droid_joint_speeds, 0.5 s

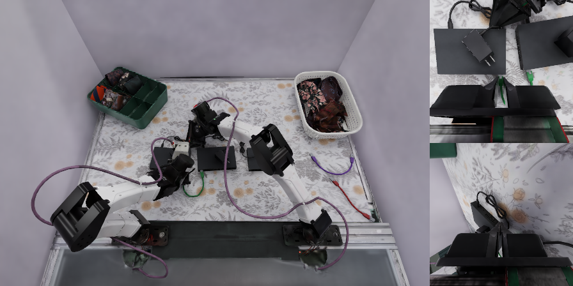R joints 43 143 113 -22 -26 47, 366 167 18, 11 69 -71, 13 -72 -68, 0. L joints -43 70 25 -6 -25 -29, 233 163 27, 70 -7 -71, -9 -100 1, 12. Camera -188 19 950, 52 2 -85, 0 -100 -2

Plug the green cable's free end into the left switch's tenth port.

[0.01, -0.01, -0.01, 0.01, 0.01, 0.01, 1.00, 0.00, 0.00, 0.00, 0.00, 0.00, 0.00, 1.00]
